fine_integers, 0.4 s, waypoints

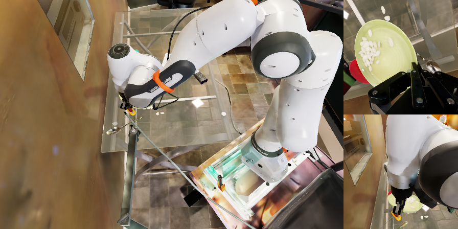R 478 402 163, 12 2 -99, -62 78 -6, 3. Camera -49 527 898, 44 -29 -85, -56 -83 0
47817,40219,16301,-10048,28472,-253,335

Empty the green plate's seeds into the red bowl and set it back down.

54670,45124,17209,-9990,28637,1943,0
